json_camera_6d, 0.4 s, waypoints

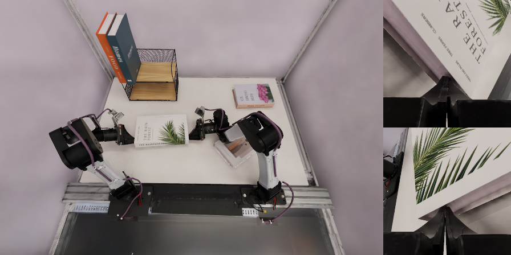R -18 50 896, -98 11 13, 9 -32 94, 0. L -288 65 871, 82 -6 56, 56 1 -83, 0. Camera 845, -1 -50 -87
{"right": {"position": [-0.018, 0.050, 0.896], "rotation": [-0.147, -0.940, -0.308, 0.092, -0.323, 0.942], "gripper": 0.000}, "left": {"position": [-0.288, 0.065, 0.871], "rotation": [-0.042, -0.998, -0.045, 0.564, 0.013, -0.826], "gripper": 0.000}}

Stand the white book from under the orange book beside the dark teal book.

{"right": {"position": [-0.012, 0.013, 0.841], "rotation": [-0.063, -0.998, 0.004, 0.103, -0.003, 0.995], "gripper": 0.000}, "left": {"position": [-0.272, 0.039, 0.821], "rotation": [-0.190, -0.929, 0.318, 0.472, -0.371, -0.800], "gripper": 0.000}}
